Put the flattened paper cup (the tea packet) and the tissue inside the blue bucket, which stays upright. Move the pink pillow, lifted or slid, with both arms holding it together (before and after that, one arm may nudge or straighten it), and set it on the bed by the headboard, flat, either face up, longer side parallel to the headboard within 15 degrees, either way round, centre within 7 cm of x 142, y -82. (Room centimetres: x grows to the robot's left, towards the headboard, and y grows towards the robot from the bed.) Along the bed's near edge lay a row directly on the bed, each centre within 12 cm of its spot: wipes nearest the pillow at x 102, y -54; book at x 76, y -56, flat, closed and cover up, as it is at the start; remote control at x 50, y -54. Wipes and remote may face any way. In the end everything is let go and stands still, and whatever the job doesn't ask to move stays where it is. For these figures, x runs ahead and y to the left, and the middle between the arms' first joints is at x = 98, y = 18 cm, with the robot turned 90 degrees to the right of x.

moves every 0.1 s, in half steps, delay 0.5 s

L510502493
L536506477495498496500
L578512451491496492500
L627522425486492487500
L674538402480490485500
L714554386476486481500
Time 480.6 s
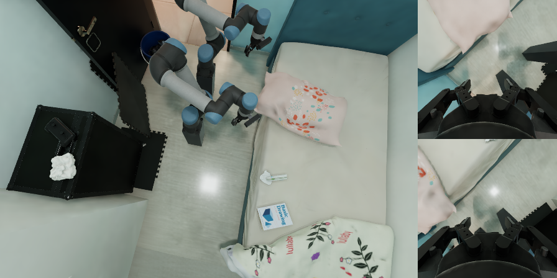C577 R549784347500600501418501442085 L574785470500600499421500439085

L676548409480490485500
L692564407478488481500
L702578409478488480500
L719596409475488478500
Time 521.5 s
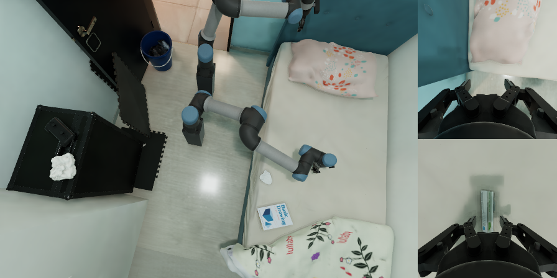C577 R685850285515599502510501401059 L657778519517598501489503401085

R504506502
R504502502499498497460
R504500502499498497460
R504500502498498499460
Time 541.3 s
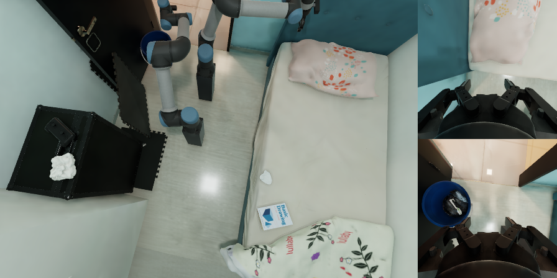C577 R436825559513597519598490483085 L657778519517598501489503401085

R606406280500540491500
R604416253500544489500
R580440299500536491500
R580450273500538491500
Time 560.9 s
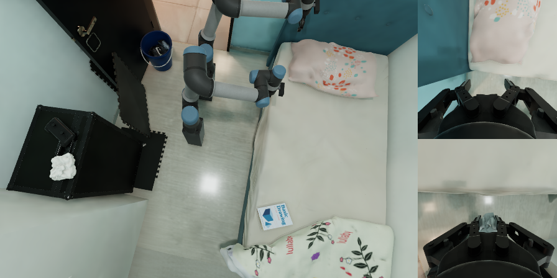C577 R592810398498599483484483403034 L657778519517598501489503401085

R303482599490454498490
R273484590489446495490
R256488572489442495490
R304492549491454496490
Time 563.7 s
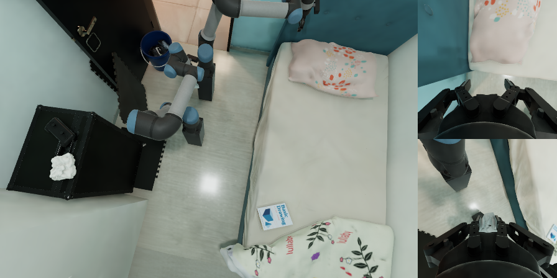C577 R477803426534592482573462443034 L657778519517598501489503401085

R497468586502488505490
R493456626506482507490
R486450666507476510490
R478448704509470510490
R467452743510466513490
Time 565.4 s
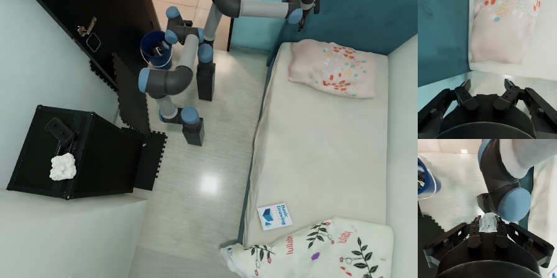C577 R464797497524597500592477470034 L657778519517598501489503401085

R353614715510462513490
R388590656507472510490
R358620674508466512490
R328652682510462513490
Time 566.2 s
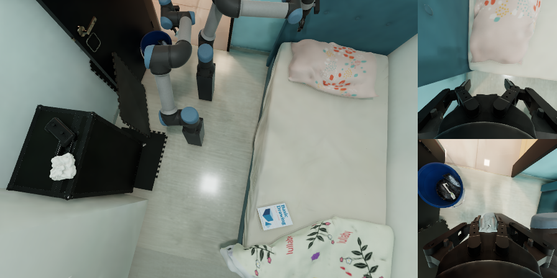C577 R438816545514598510599487495034 L657778519517598501489503401085

R330670602508466512490
R360640580507472510490
R345660574509470510490
R342668562509468510490
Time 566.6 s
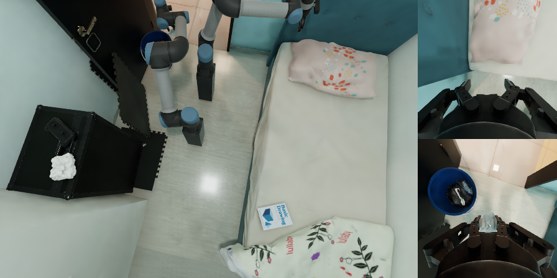C577 R420833563507599515599492509034 L657778519517598501489503401085

R335676552509468510490
R341676539507468510490
R355660526507472510490
R382632516505476509490
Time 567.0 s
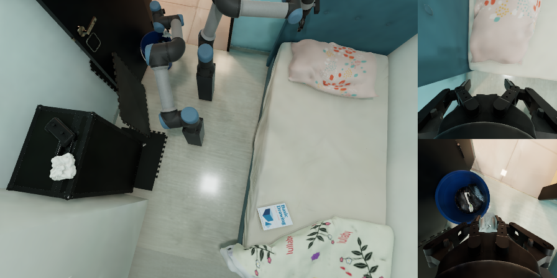C577 R402851574501598518598495521034 L657778519517598501489503401085

R414596508504482506490
R444562504502488505490
R466534503503494503490
R481516503
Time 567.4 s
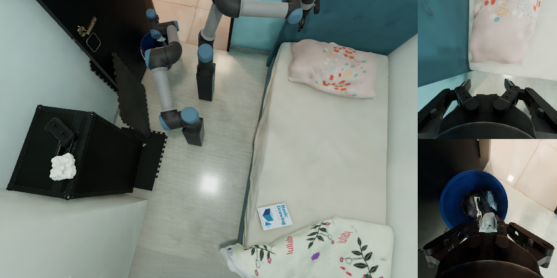C577 R384872580495598521594498533034 L657778519517598501489503401085

R488506501
R492502503
R495500502
R497500503
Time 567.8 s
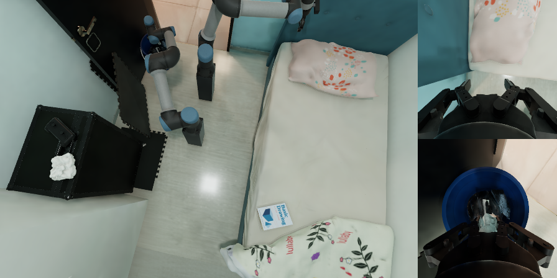C577 R374883580491597521592500539034 L657778519517598501489503401085

R497500501
hold
hold
hold
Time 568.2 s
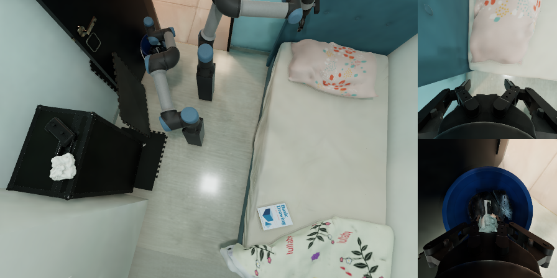C577 R373884581490597522592500540034 L657778519517598501489503401085

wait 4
R500536504
R499614506
R500692504
R500714500
R501674498
R502616496
R501566498
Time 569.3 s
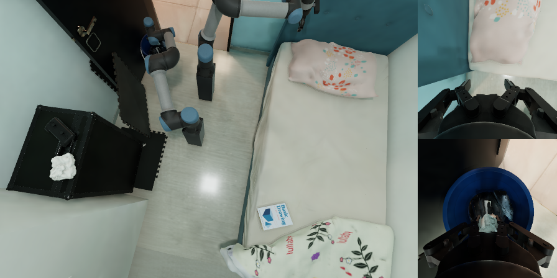C577 R373887581490597522592500540034 L657778519517598501489503401085

R501532498
R500514500
R500506500
hold
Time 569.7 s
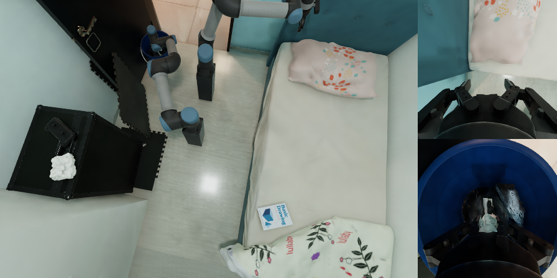C577 R373909581490597522592500540034 L657778519517598501489503401085

hold
hold
R500498500500500500540
R500498500500500500540
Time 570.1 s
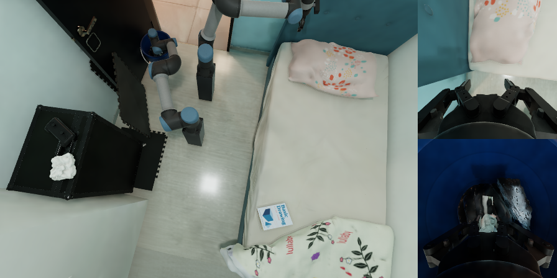C577 R373913581490597522592500540034 L657778519517598501489503401085

R500498500500500500540
R500498500500500500540
R500498500500500500540
R500498500500500500531
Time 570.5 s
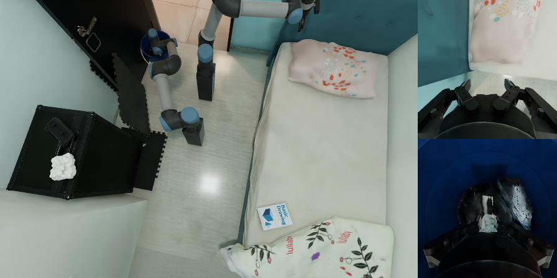C577 R373913581490597522592500540034 L657778519517598501489503401085

R500498500500500500516
R500498500500500500511
R500498500500500500508
hold
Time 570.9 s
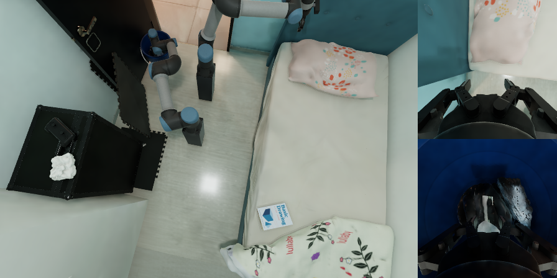C577 R373913581490597522592500540069 L657778519517598501489503401085

hold
hold
hold
hold
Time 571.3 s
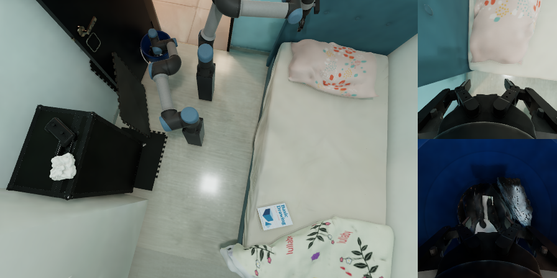C577 R373913581490597522592500540085 L657778519517598501489503401085

hold
hold
hold
hold
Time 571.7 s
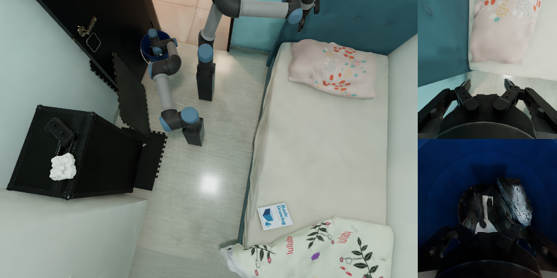C577 R373913581490597522592500540085 L657778519517598501489503401085

hold
hold
hold
hold
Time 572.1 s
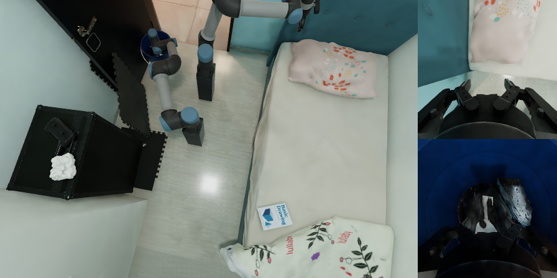C577 R373913581490597522592500540085 L657778519517598501489503401085

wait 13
R500494500
R498476499498496499500
R495448496497492501500
R492412492497486503500
R491374485496482505500
R490336474495476507500
R492302459496472509500
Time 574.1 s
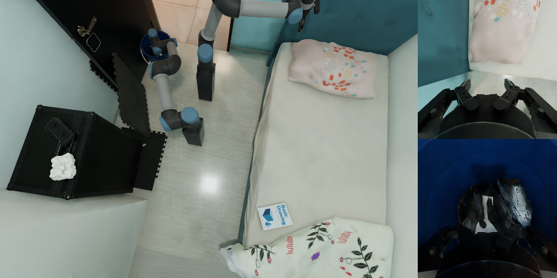C577 R373913581490597522592500540085 L657778519517598501489503401085

R495272441496468509500
R497248418495464511500
R500302430496472509500
R503290408498470510500
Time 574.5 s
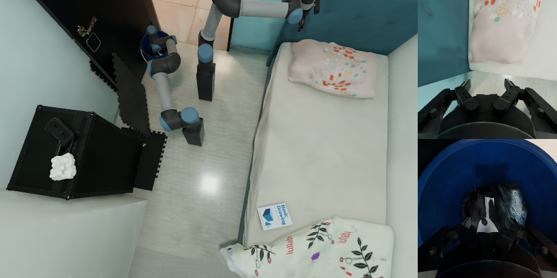C577 R372902580488597520589502545085 L657778519517598501489503401085

R507280385497466512500
R508324403498472510500
R512304374497468512500
R516292343499466513500
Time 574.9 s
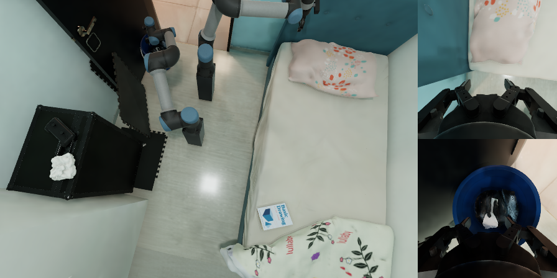C577 R370875573481597516582506557085 L657778519517598501489503401085

R514334369500472511500
R518320335501470513500
R522318306500466515500
R518356340501472513500
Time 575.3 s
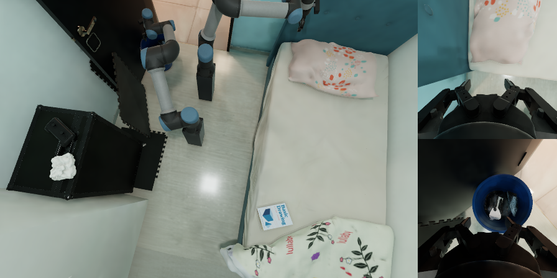C577 R371851561475596513574510566085 L657778519517598501489503401085

R521352308501470513500
R524356286502468516500
R521390323501474512500
R523390298502472514500
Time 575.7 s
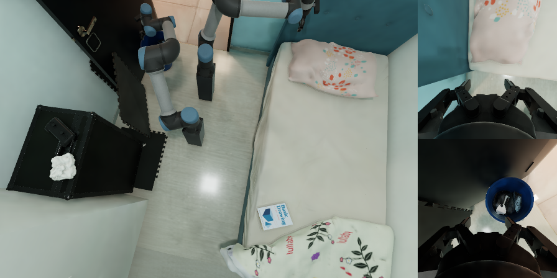C577 R372829544469595509564514575085 L657778519517598501489503401085

R524400281504470515500
R526406258505468518500
R522432306504474515500
R522444302504474515500
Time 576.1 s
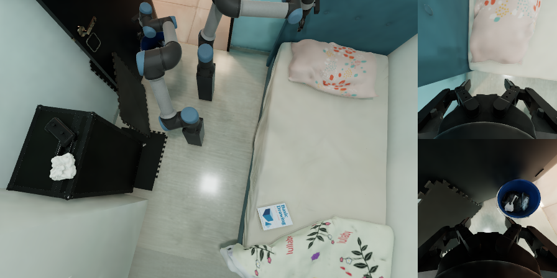C577 R374810520463593505553517583085 L657778519517598501489503401085

R521458308504476515500
R520468306505476513500
R519476312505478513500
R516486330503480512500
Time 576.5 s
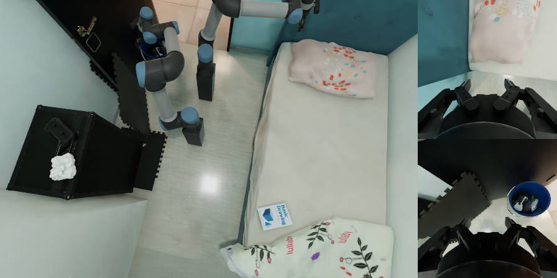C577 R377798495457590502541518589085 L657778519517598501489503401085

R514494360504484511500
R510498397501488507500
R507502435502492505500
R505502463
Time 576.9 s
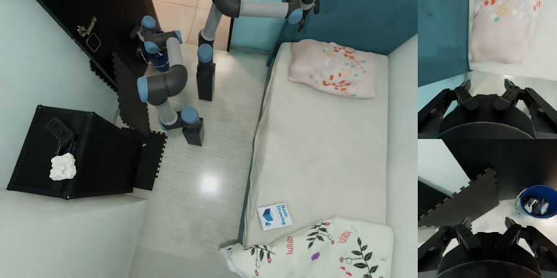C577 R379793472451587499531518593085 L657778519517598501489503401085

R504502482
R502502490
R502502496
hold
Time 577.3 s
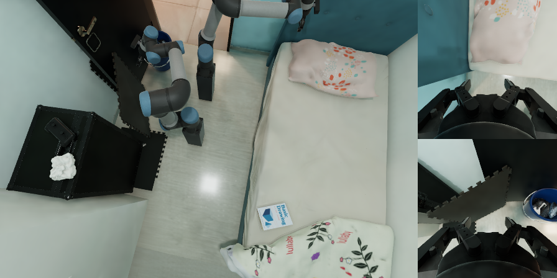C577 R381792456448585497524518595085 L657778519517598501489503401085

hold
R496500498
R479490493498494499500
R454476486499486497500
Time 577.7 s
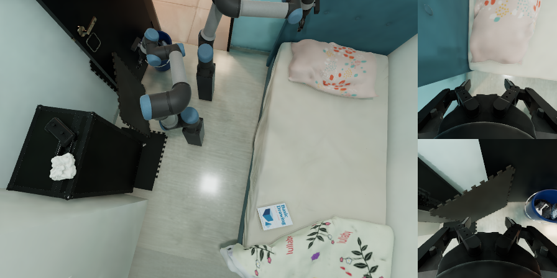C577 R381792454447585497523517596085 L657778519517598501489503401085

R420460474500476496500
R382442459503466493500
R348426438504458491500
R316410412507448490500
R288398381507440490500
R330418399506452492500
R315412369506448492500
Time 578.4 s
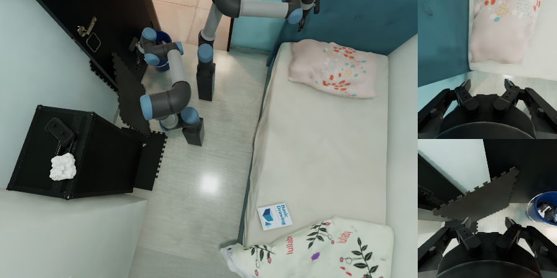C577 R375789452449585493517518597085 L657778519517598501489503401085

R305406333508442491500
R341426360508454492500
R325416316510446493500
R372438359507460494500
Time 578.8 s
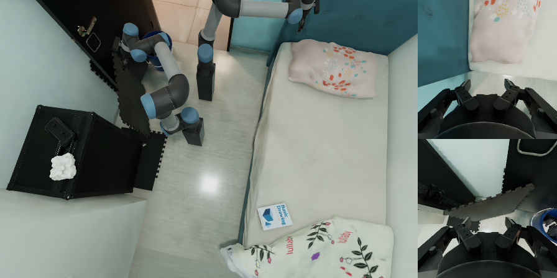C577 R353779441454588485497515599085 L657778519517598501489503401085

R355426307510450493500
R345416252511442494500
R374430289509450495500
R371422236511442496500
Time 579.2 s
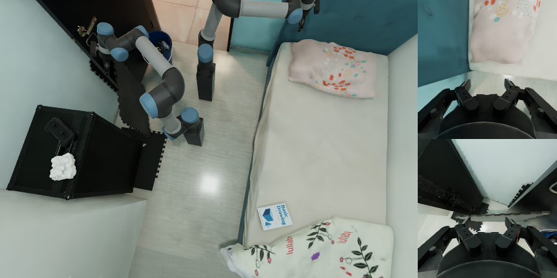C577 R333769424461590478476513596085 L657778519517598501489503401085

R409444298508458497500
R410436247511450496500
R435452305508462497500
R438444248510454498500
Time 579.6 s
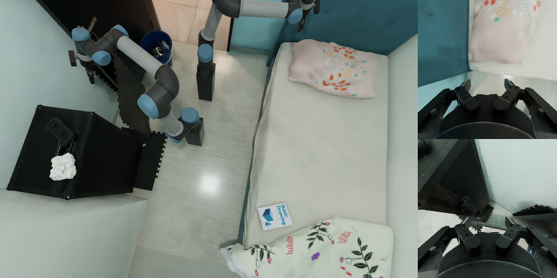C577 R315760401469591474457511590085 L657778519517598501489503401085

R457458304509464500500
R465450247511456500500
R477462304509466500500
R491454253509458500500
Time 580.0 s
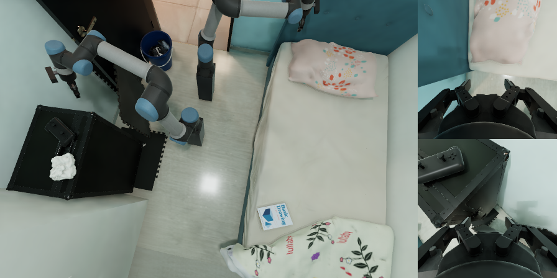C577 R304752373476593472440508580085 L657778519517598501489503401085

R507452217511452500500
R511460267508460501500
R528460243508456501500
R546462243508456501500
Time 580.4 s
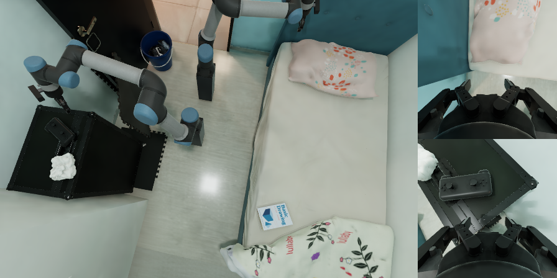C577 R299747347481594472427506569085 L657778519517598501489503401085

R538472298508466501500
R549472299508466501500
R553476316507468503500
R554480333505472502500
